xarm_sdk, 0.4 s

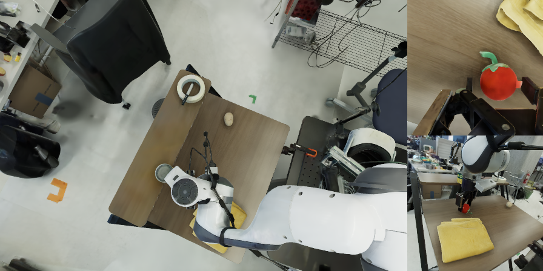R 683 201 27, 0 0 -100, -41 91 0, 72. Camera 643 166 949, 9 -21 -97, -92 -38 0
arm.set_servo_cartesian([683.3, 200.7, 26.5, 179.9, -0.1, -155.7])
arm.set_gripper_position(683)

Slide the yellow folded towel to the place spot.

arm.set_servo_cartesian([663.2, 231.0, 66.3, 179.9, -0.1, -145.7])
arm.set_gripper_position(679)
